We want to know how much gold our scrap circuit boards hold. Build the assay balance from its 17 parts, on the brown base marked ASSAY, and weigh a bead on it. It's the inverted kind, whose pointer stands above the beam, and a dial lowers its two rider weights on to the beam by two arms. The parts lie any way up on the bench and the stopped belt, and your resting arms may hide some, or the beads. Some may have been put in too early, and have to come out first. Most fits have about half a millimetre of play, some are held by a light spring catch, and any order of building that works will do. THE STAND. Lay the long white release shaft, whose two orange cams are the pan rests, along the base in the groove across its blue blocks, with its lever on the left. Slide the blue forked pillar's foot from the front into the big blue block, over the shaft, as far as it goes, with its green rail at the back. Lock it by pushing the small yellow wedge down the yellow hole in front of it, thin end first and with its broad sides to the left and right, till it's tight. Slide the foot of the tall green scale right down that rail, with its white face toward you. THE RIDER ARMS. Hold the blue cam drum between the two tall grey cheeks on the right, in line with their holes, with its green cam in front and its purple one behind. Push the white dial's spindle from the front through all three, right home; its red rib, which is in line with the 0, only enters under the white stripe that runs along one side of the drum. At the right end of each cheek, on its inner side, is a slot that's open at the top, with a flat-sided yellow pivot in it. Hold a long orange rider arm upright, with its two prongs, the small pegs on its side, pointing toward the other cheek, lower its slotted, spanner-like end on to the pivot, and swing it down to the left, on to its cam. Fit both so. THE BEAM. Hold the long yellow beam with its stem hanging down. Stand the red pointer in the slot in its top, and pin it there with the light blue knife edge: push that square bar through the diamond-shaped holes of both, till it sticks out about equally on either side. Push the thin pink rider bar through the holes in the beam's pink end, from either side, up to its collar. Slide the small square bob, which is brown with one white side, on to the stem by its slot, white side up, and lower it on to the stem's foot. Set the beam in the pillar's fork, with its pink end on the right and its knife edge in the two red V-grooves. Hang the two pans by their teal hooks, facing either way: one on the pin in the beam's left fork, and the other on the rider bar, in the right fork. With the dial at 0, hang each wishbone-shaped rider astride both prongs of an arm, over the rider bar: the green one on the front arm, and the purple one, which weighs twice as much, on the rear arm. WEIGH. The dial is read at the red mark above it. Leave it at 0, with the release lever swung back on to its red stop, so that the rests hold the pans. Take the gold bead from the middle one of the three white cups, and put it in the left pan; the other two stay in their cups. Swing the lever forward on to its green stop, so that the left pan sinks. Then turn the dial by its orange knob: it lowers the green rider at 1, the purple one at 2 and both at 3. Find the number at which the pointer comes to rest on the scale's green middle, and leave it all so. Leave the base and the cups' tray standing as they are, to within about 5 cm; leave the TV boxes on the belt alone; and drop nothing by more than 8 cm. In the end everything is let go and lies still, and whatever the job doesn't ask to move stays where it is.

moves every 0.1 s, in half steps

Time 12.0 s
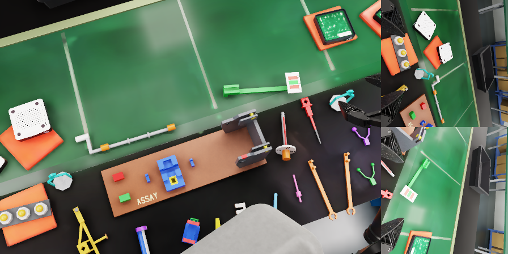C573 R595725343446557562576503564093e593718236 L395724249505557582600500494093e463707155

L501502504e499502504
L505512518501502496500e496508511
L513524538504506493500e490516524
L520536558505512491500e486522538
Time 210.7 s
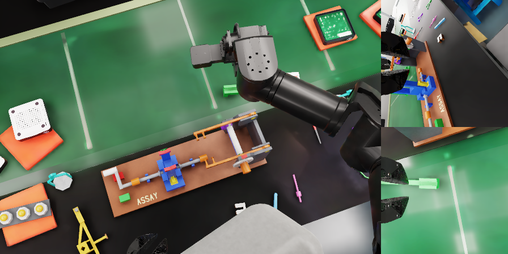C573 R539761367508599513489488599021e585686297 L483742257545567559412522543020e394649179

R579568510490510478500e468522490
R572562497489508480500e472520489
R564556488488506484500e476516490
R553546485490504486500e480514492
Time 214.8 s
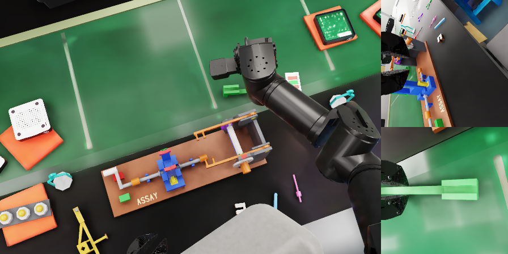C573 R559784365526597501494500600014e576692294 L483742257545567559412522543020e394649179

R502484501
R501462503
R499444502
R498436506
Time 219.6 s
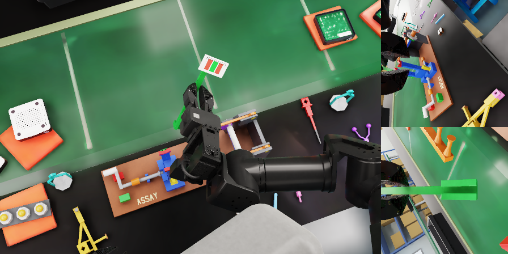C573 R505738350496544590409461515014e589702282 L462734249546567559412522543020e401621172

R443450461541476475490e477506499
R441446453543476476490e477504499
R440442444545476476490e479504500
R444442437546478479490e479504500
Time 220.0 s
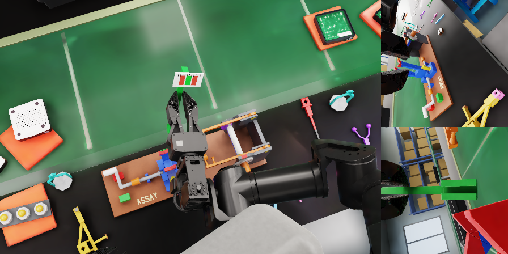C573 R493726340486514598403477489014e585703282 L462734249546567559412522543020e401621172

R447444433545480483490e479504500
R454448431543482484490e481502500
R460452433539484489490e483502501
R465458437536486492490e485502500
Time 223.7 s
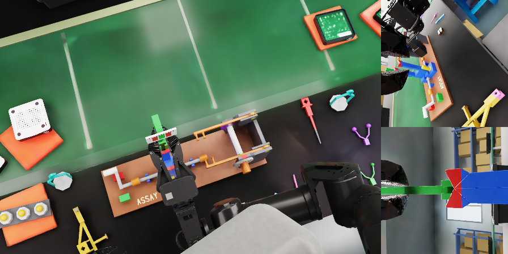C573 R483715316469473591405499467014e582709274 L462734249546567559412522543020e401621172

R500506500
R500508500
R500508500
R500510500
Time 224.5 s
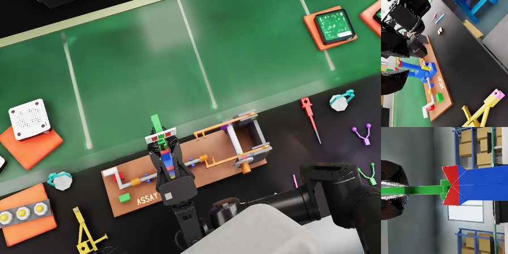C573 R482715316469472591406498467014e582709273 L462734249546567559412522543020e401621172

hold
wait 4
R499496502
R499492502
R500492500
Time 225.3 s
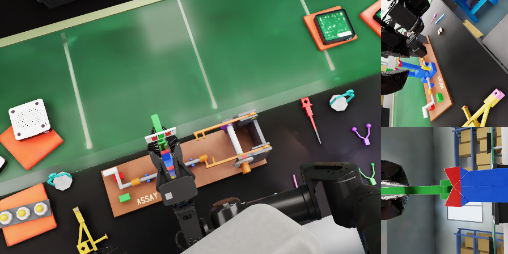C573 R482715316469473591406499467014e582709273 L462734249546567559412522543020e401621172

hold
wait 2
R501498503
R501500503501500498490
hold
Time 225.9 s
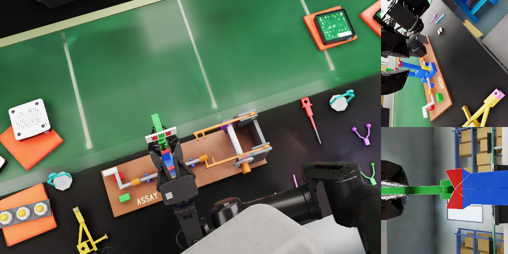C573 R483715316469472591405500467014e582709274 L462734249546567559412522543020e401621172

hold
hold
hold
hold
hold
R501500498
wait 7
R500504500
R500506500
R500506500
R499506497
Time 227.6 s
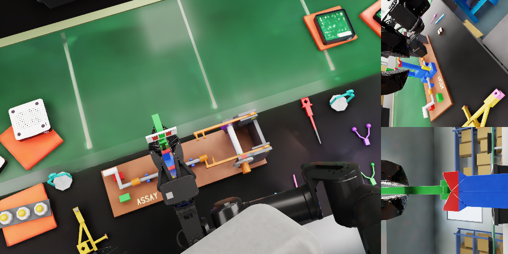C573 R483715316469472591405500467014e583709274 L462734249546567559412522543020e401621172

R499508497
R499508497
R499512497
R499516497
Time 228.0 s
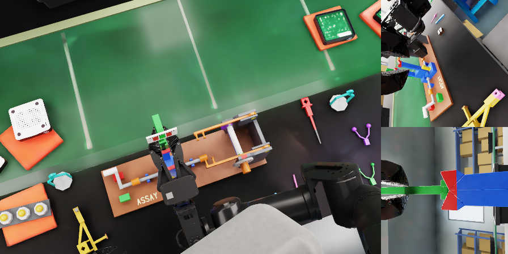C573 R483715316469471591406499467014e582709273 L462734249546567559412522543020e401621172

R500500500500500500490
hold
hold
hold
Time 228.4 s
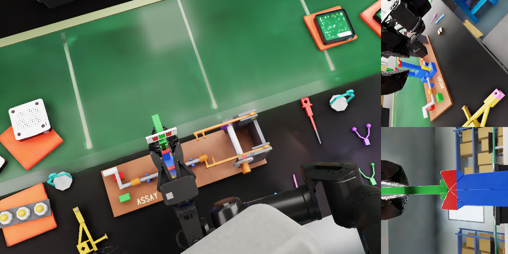C573 R483715316469471591406499467014e582709273 L462734249546567559412522543020e401621172

hold
R499500497
R499498496
R499498497
hold
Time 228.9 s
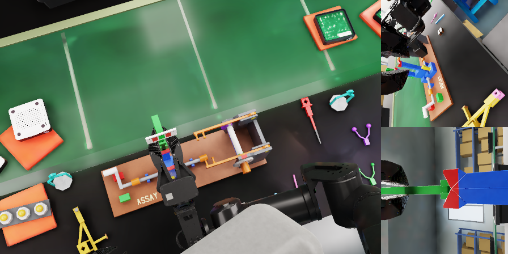C573 R483715316469472591406499467014e582709273 L462734249546567559412522543020e401621172

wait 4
R501500498
R501502498
R501506498
R501508498
R499508497
R499508497
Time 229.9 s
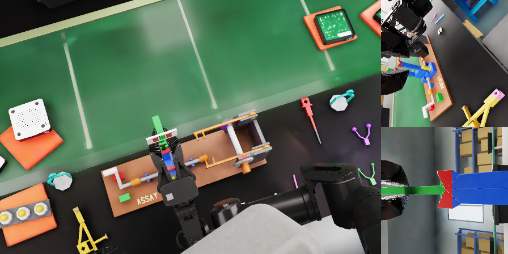C573 R483717316469472591406499467014e582710273 L462734249546567559412522543020e401621172

R499508497
R499508497
R501508498
R500510500
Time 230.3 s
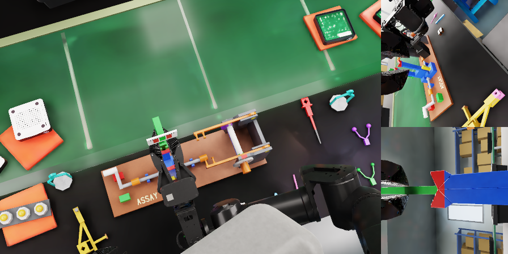C573 R483718316469472591406499467014e581710272 L462734249546567559412522543020e401621172

R498510499
R499510497
R499508497
R499508497
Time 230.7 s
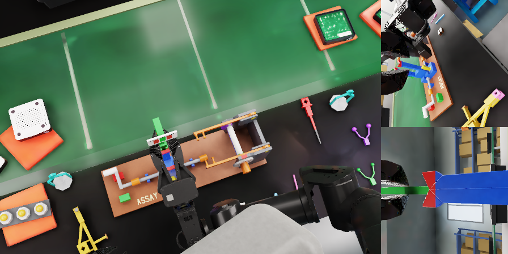C573 R483720316469472591405499467014e581710272 L462734249546567559412522543020e401621172

R499508497
R499510497
R499510497
R500510500
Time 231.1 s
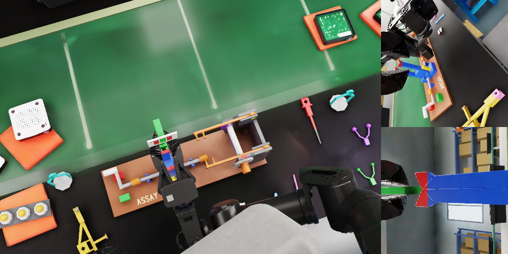C573 R483722316469472591405499467014e580711271 L462734249546567559412522543020e401621172

R500508500
R499506497
R499506497
R499508497
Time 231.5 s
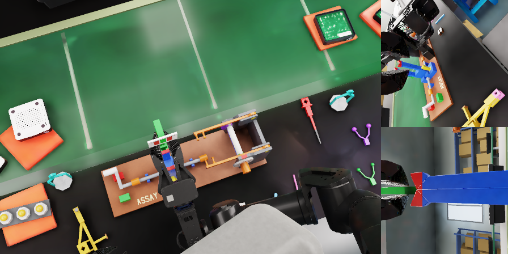C573 R483723316469472591405499467014e580711271 L462734249546567559412522543020e401621172

R499510497
R499510497
R498508499
R498508499
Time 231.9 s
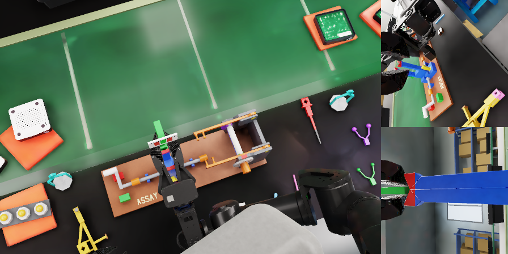C573 R483725316469472591405499467014e579711270 L462734249546567559412522543020e401621172

R499510497
R499510497
R499508497
R499508497
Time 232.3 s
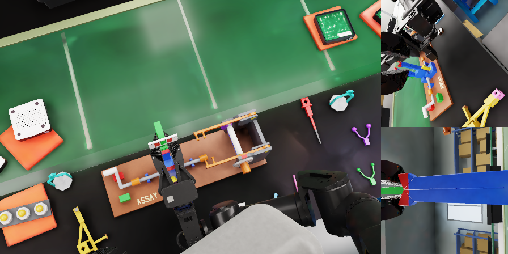C573 R483727316469472591405499467014e578712269 L462734249546567559412522543020e401621172

R499510497
R498510499
R498508499
R499504497
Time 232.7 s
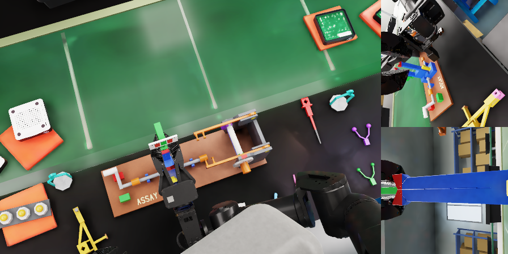C573 R483729316469472591405499467014e577712269 L462734249546567559412522543020e401621172

R499506497
R499508497
R499506497
hold
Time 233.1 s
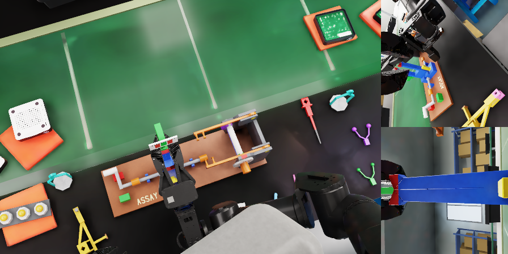C573 R483730316469472591405499467014e577712268 L462734249546567559412522543020e401621172

hold
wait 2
R500500500500500500517
R500500500500500500517
R500500500500500500514
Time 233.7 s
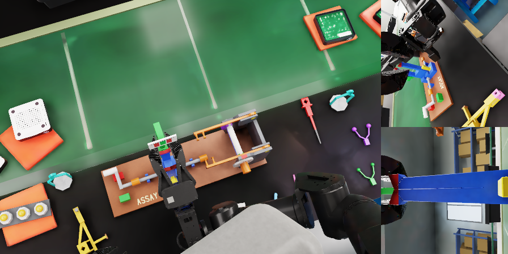C573 R483730316469472591405499467026e577712268 L462734249546567559412522543020e401621172

R500500500500500500506
hold
hold
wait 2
R504504489
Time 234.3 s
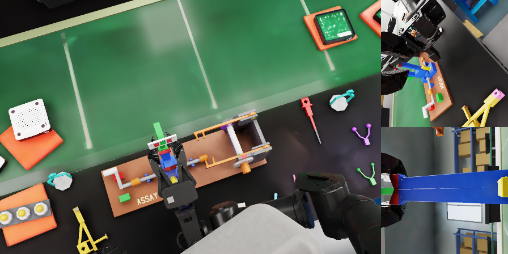C573 R483730316469472591405499467029e577712268 L462734249546567559412522543020e401621172

R507506477
R509510471
R508508473
R510508476
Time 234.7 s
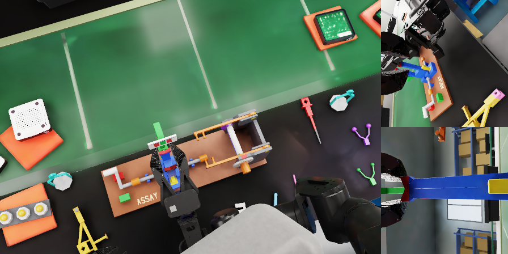C573 R484731311469471591405499467029e577713266 L462734249546567559412522543020e401621172

R508508481
R505482491
R503456499
R503444503
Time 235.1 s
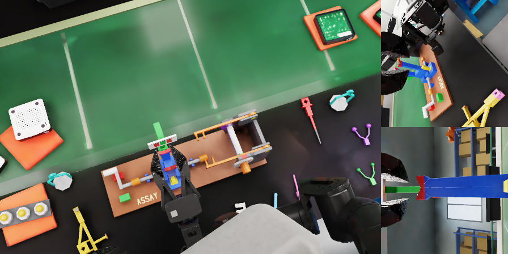C573 R485727308469472591406500467029e580713267 L462734249546567559412522543020e401621172

R503442505
R503464505
R501486504
R503500503
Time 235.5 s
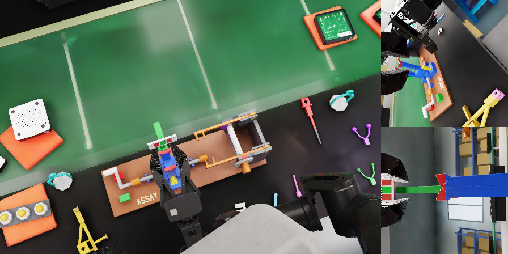C573 R485721308469472591406499467029e582712269 L462734249546567559412522543020e401622172

R503500503
R503500503
R501500503
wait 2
L490508505499496502500e498508499
L465530518494486506500e492522498
L436556532488476511500e486544498
L416570547485468514500e483564501
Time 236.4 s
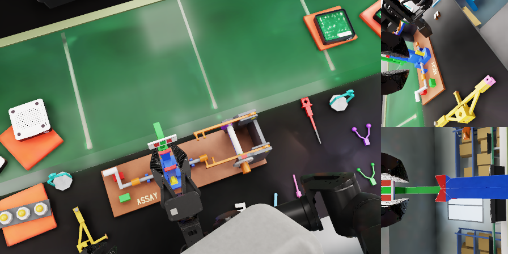C573 R485721308469472591406499467029e582712269 L454741252536572559408520532020e399625172

L411578552482464517500e481578509
L419578552478466516500e480586519
L435570549476470511500e482588530
L456554547474476509500e485584541
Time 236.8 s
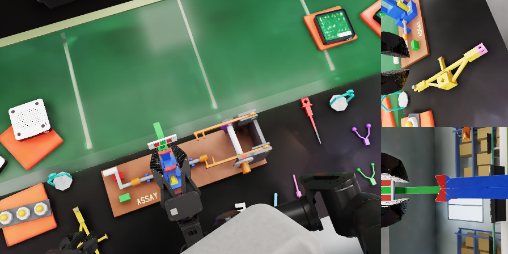C573 R485721308469472591406499467029e582712269 L436760261510587548401512501020e395644177

L479536542474482509500e488576551
L498518541477490506500e492564554
L510506536480498502500e495552551
L511496531487500502500e497536543
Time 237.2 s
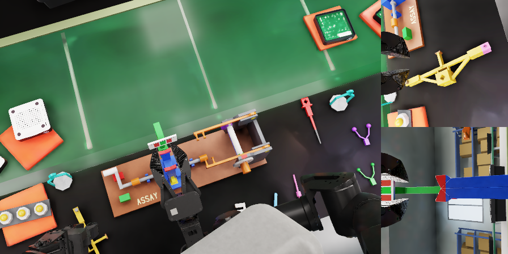C573 R485721308469472591406499467029e582712269 L435764266504595532401507492020e394656186

L510494522e498518527
L505498510e499506510
hold
hold
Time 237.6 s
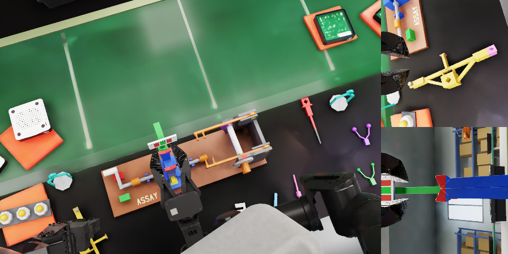C573 R485721308469472591406499467029e582712269 L436763268504595532401506492020e394658189

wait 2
L496506499496498501500e500506506
L482518503489490501500e500516519
L465530512484478504500e501528536
L454540513477470507500e505540552
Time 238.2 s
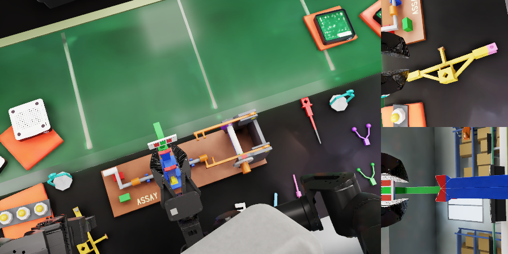C573 R485721308469472591406499467029e582712269 L430768268499598521402503480020e394662194

L459544510469468507500e511546566
L467540511465468504500e516548576
L477530512463470503500e521544582
L488518511461472503500e525538583
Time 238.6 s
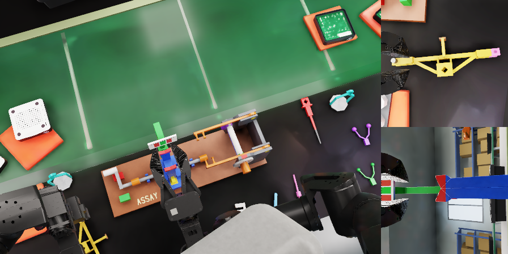C573 R485721308469472591406499467029e582712269 L425775269494600493409491459020e397671209

L500504515466478502500e528530580
L505496516472484502500e526522566
L507494513479488500500e521516553
L505496510487494500500e515508532
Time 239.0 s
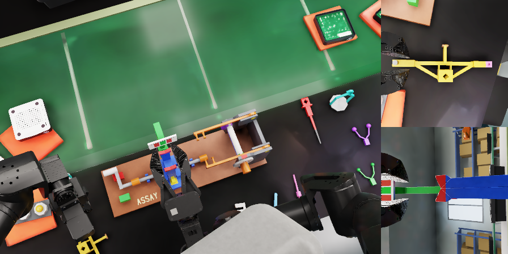C573 R485721308469472591406499467029e582712269 L426774271495596473414482452020e402675221

L501498504e506504514
hold
hold
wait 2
L499506497500500500510
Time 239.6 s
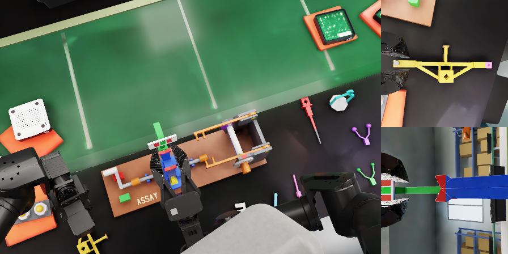C573 R485721308469472591406499467029e582712269 L426774271495596472415481451021e403675222

L499512496500500500510
L499514496500500500507
L500514494
L499514496
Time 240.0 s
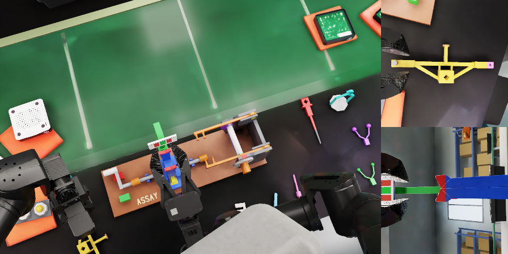C573 R485721308469472591406499467029e582712269 L426776271495596472415481451029e403676222

L499512496
L501510496
L501510496
L501510496
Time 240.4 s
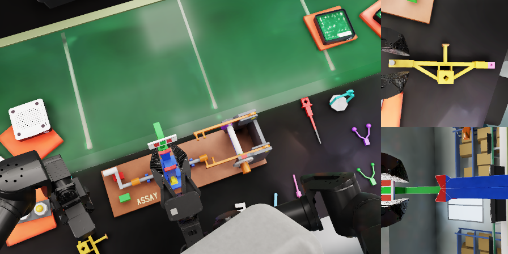C573 R485721308469472591406499467029e582712269 L425778270495596472415481451029e403676222

L499510496
L499510496
L501510496
L501510496
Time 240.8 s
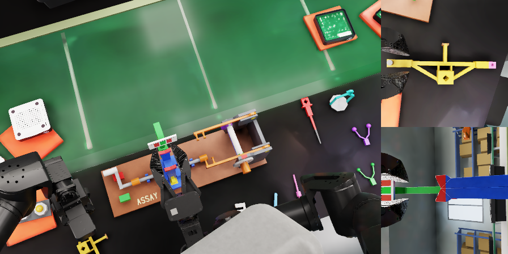C573 R485721308469472591406499467029e582712269 L425780270495596472415481451029e403677222

L501510496
L499508496
L501508496
L501508496
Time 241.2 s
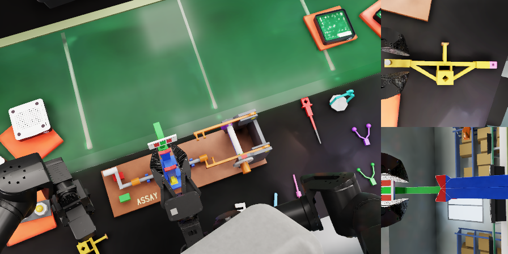C573 R485721308469472591406499467029e582712269 L425781269495596472415481451029e404677222

L501508496
L501506498
hold
hold
hold
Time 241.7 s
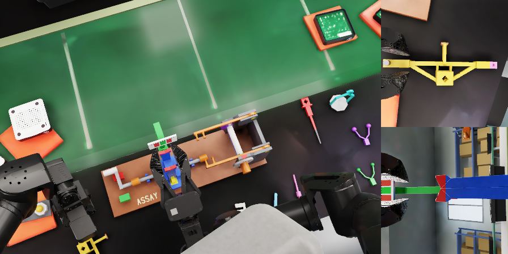C573 R485721308469472591405499467029e582712269 L425781269495596472415481451029e404678222

L501502498500498500471
L500502500500498500471
L500500500500500500481
L500500500500500500487
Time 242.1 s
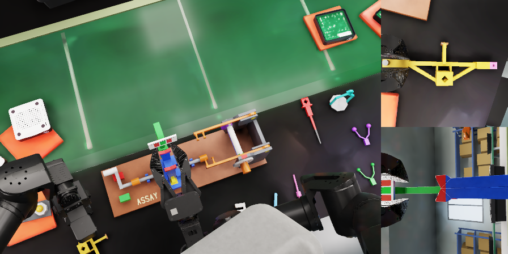C573 R485721308469472591405499467029e582712269 L425782269495596472415481451014e404678222

L500500500500500500487
L500500500500500500487
L500492500
L500484500
L497468501
L496458505
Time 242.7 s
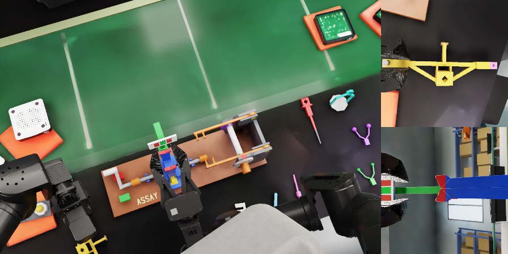C573 R485721308469472591405499467029e582712269 L426778268495596471415481451014e403677221

L498472508
L498490506
hold
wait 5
L504500499501496498490e499500497
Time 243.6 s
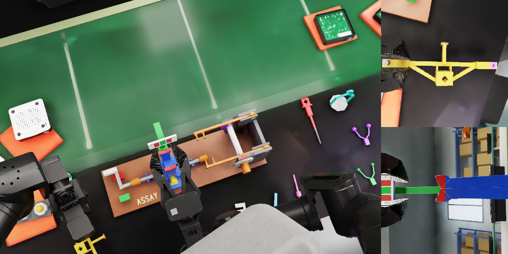C573 R485721308469472591405499467029e582712269 L425775269495596472415482451014e402675220

L518500495499486491490e497502489
L537498488499472483490e495506475
L546498485497458476490e493506462
L550492486494446473490e491504455
